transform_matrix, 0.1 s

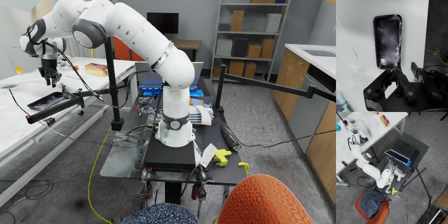R 728 -300 150, 24 -8 -97, -94 24 -26, 32. Camera 2 737 563, 4 -87 -48, -100 -5 1
matrix: -0.253 -0.936 0.243 0.728 -0.967 0.241 -0.078 -0.300 0.015 -0.255 -0.967 0.150; gripper: 0.032

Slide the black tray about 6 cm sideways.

matrix: -0.236 -0.934 0.269 0.740 -0.972 0.227 -0.065 -0.307 0.000 -0.277 -0.961 0.144
